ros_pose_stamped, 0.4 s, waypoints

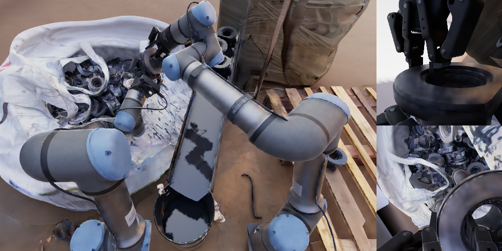R 638 143 710, 34 71 -61, -62 -32 -72, 35. L 623 140 673, 92 -29 24, -1 -65 -76, 88. Camera -123 -14 1148, 63 0 -78, -2 -100 -2
right_pose: {position: {x: 0.6377, y: 0.1430, z: 0.7104}, orientation: {x: -0.812, y: 0.382, z: -0.003, w: 0.441}}
right_gripper: {position: 0.0347}
left_pose: {position: {x: 0.6232, y: 0.1397, z: 0.6727}, orientation: {x: -0.507, y: 0.348, z: -0.754, w: 0.231}}
left_gripper: {position: 0.0876}

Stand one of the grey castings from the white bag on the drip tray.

right_pose: {position: {x: 0.6370, y: 0.1430, z: 0.7131}, orientation: {x: -0.812, y: 0.381, z: -0.004, w: 0.443}}
right_gripper: {position: 0.0002}
left_pose: {position: {x: 0.6238, y: 0.1390, z: 0.6687}, orientation: {x: -0.510, y: 0.349, z: -0.752, w: 0.228}}
